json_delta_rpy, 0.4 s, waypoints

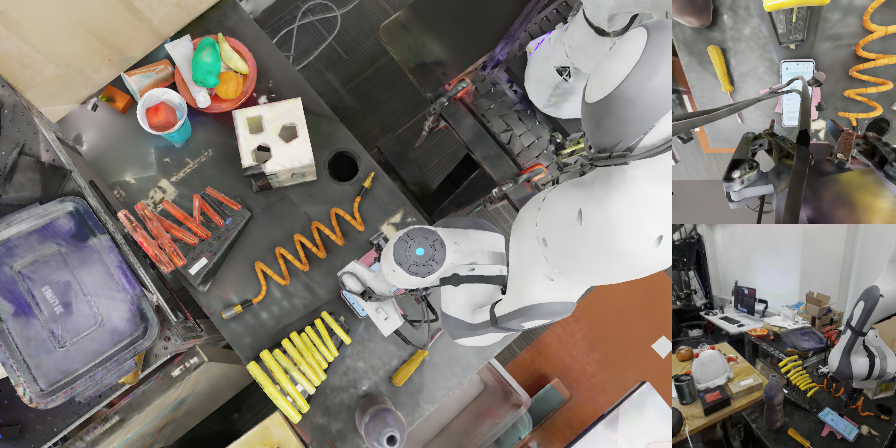R 441 83 105, 0 1 -100, -1 -100 -1, 84. Camera 584 72 1186, -10 -12 -99, -78 62 0

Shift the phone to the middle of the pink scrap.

{"arm": {"position": {"x": 1.5, "y": -4.0, "z": -59.7}, "rotation": {"roll": -0.4, "pitch": 0.1, "yaw": 1.3}}}
